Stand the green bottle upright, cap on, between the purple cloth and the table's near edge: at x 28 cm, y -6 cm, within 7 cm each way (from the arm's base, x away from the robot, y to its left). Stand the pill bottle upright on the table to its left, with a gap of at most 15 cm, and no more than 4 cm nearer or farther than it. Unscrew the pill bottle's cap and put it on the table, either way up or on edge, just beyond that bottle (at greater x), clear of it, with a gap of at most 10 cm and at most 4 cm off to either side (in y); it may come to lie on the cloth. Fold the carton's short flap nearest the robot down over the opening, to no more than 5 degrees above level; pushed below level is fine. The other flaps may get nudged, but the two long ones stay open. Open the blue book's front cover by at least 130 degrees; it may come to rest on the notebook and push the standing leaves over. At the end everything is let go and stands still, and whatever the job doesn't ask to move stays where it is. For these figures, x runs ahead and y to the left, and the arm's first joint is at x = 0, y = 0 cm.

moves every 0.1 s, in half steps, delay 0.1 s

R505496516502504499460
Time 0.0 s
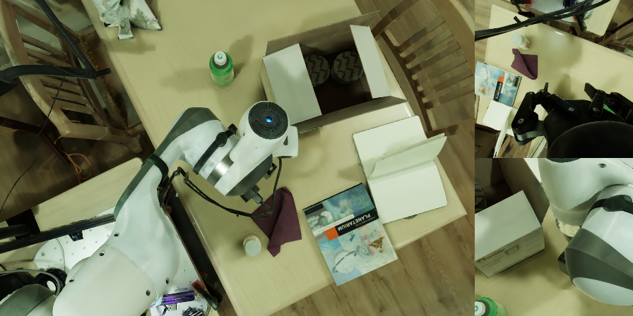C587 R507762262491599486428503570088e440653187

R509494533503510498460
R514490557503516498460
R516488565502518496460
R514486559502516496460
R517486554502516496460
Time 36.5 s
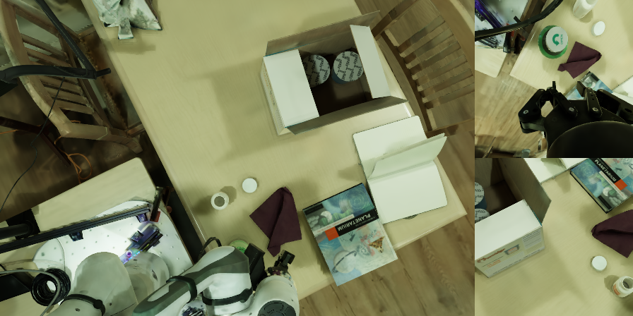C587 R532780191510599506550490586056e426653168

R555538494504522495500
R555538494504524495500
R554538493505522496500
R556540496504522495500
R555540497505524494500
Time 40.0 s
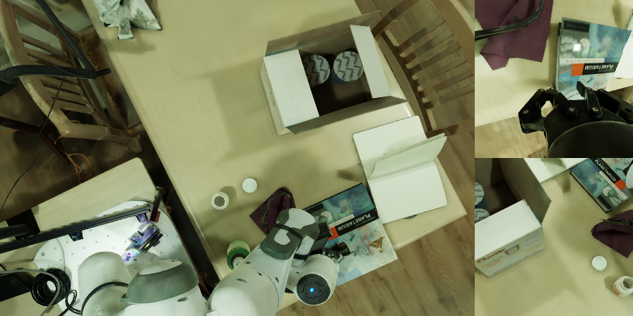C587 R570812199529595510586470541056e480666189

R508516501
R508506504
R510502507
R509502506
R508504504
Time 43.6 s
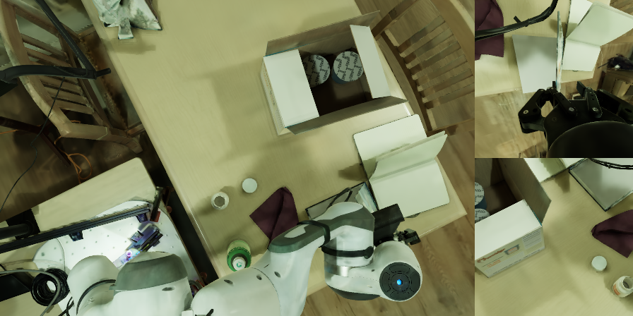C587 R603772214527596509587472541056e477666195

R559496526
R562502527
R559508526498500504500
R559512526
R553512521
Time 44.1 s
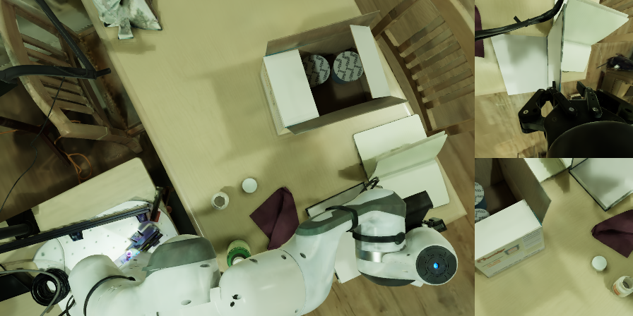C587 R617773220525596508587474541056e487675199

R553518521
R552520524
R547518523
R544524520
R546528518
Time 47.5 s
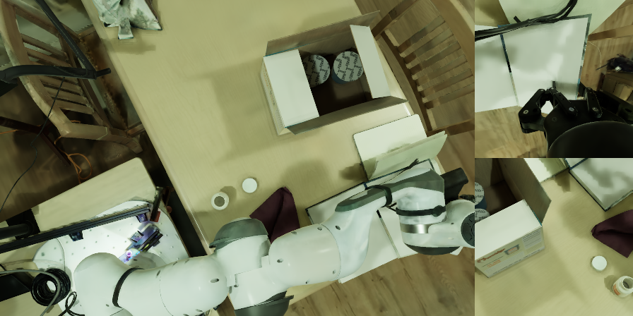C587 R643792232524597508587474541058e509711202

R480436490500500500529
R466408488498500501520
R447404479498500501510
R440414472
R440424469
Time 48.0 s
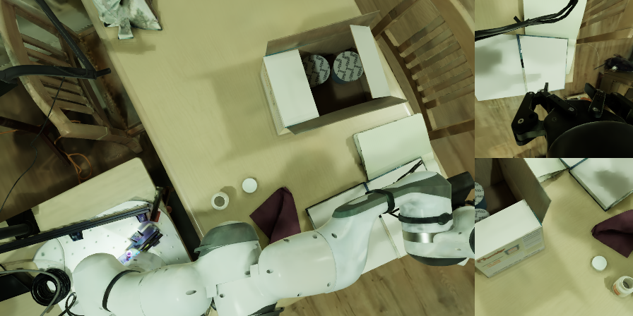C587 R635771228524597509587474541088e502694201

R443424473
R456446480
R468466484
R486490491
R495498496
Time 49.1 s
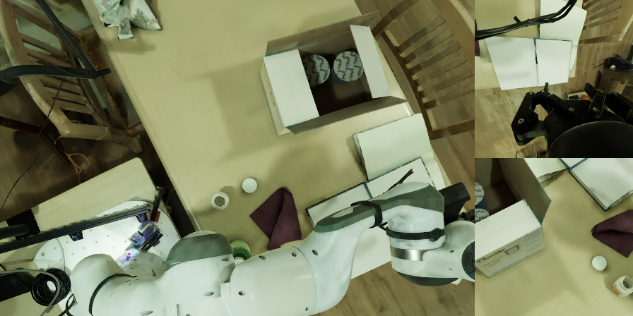C587 R625758224524597508587474541088e491679199

hold
hold
hold
hold
hold
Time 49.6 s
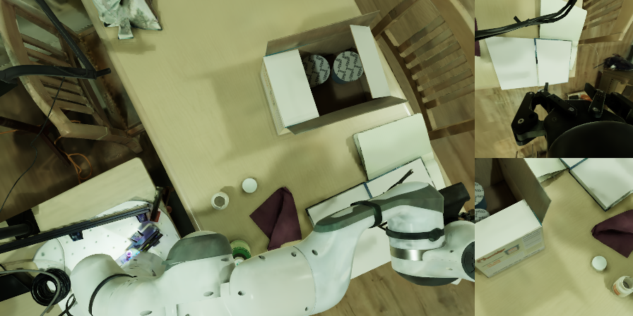C587 R625758224524597508587474541088e491679199

hold
hold
hold
hold
hold
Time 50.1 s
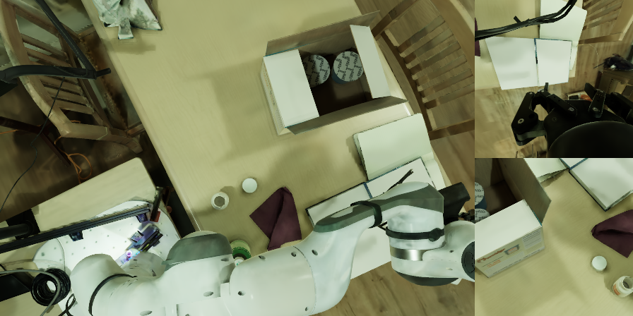C587 R625758224524597508587474541088e491679199

done
